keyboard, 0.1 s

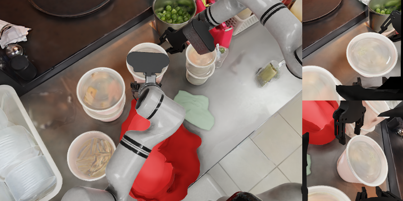R 44 700 457, -62 79 4, -62 -51 59, 28. L -18 697 311, -9 84 53, 99 10 0, 58. Camera 792, 0 94 35, 100 0 0

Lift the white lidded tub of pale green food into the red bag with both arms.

R> a2 s2 L> d2 f2 w3 x1
